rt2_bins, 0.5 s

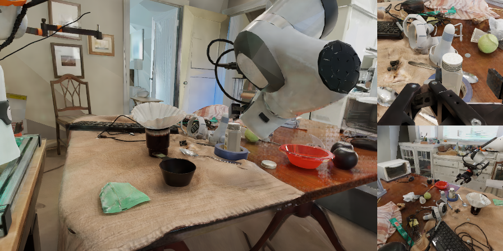R 627 -187 141, 34 87 -36, 93 -37 0, 63. Camera 199 -655 243, 46 86 -22, 89 -45 6

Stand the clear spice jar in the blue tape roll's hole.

0 127 128 128 128 129 128 73
